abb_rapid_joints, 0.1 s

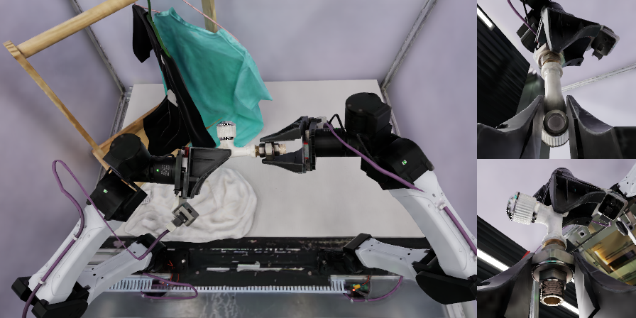R joints 36 64 87 -42 -43 116, 135 -29 481, 14 96 -24, -65 -9 -76, 40. L joints -36 46 60 -11 60 117, 126 57 469, -10 -100 3, 49 -7 -87, 23. Camera -164 7 970, 49 4 -87, 1 -100 -4
T_ROB_R: MoveAbsJ [36.4,63.7,87.1,-42.3,-43.1,115.9], vmax, fine, tool0;
T_ROB_R: g_MoveTo 39.7;
T_ROB_L: MoveAbsJ [-35.6,46.1,60.1,-10.7,60.1,117.4], vmax, fine, tool0;
T_ROB_L: g_MoveTo 22.7;

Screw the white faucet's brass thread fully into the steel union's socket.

T_ROB_R: MoveAbsJ [36.4,63.6,87.1,-41.2,-42.8,115.7], vmax, fine, tool0;
T_ROB_R: g_MoveTo 28.4;
T_ROB_L: MoveAbsJ [-35.3,46.3,60.5,-12.2,60.9,117.1], vmax, fine, tool0;
T_ROB_L: g_MoveTo 10.4;
